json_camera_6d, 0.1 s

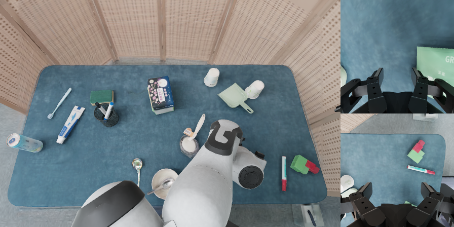R 546 32 575, -1 37 93, 2 93 -37, 85. L 280 150 828, 17 -8 98, -36 92 14, 50. Camera 856, 1 -36 -93
{"right": {"position": [0.546, 0.032, 0.575], "rotation": [1.000, -0.018, 0.017, 0.023, 0.931, -0.366], "gripper": 0.085}, "left": {"position": [0.280, 0.150, 0.828], "rotation": [0.915, 0.382, -0.129, -0.365, 0.920, 0.141], "gripper": 0.050}}

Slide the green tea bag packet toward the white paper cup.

{"right": {"position": [0.546, 0.032, 0.575], "rotation": [1.000, -0.017, 0.017, 0.022, 0.930, -0.366], "gripper": 0.085}, "left": {"position": [0.258, 0.199, 0.817], "rotation": [0.943, 0.313, -0.109, -0.301, 0.947, 0.116], "gripper": 0.050}}
